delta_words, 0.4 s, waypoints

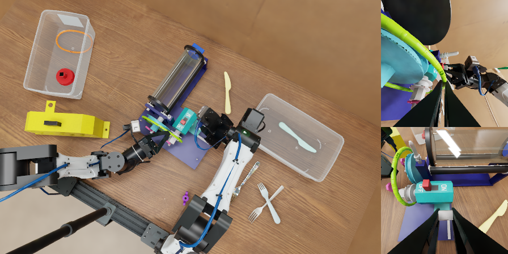R 41 841 147, -60 68 42, 58 0 82, 22. L -80 816 107, 82 9 57, 22 -96 -17, 6. Camera 959, 0 99 16, 100 0 0

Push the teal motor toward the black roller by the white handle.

R left 14 away 10 tipleft 1 close 22 L right 10 down 5 cw 1 tipleft 1 close 6
